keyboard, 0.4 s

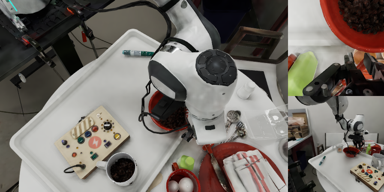R 156 605 185, 10 99 -2, 62 -5 78, 22. Camera 659, -1 89 46, 100 1 0

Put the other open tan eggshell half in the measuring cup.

> x1
